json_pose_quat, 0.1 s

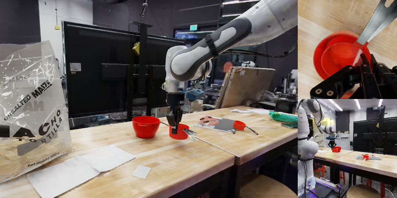R 480 91 74, -4 -3 -100, -38 92 -2, 8. Camera -7 616 330, 78 -60 -17, -60 -80 4
{"arm": {"position": [0.480, 0.091, 0.074], "rotation": [0.022, 0.194, -0.981, 0.013], "gripper": 0.008}}

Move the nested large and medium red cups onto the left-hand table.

{"arm": {"position": [0.478, 0.091, 0.060], "rotation": [0.001, 0.270, -0.963, 0.018], "gripper": 0.000}}
